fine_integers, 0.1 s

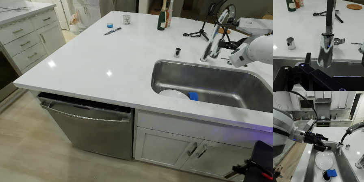R 551 -377 250, 55 -76 -35, -81 -58 0, 89. Camera 452 431 525, 48 -54 -69, -72 -69 4
55130,-37652,24952,19790,-10147,13732,8860

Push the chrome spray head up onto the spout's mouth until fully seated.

56663,-39052,23381,19675,-10219,13811,8860
